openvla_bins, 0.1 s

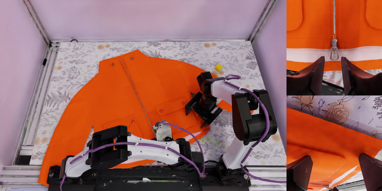R 240 110 1029, -2 51 86, 71 61 -35, 80. L 76 226 943, -23 -17 96, 94 -30 17, 28. Camera 971, -2 -50 -86

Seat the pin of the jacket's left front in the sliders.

128 128 129 128 128 129 238 127 127 130 128 128 128 86
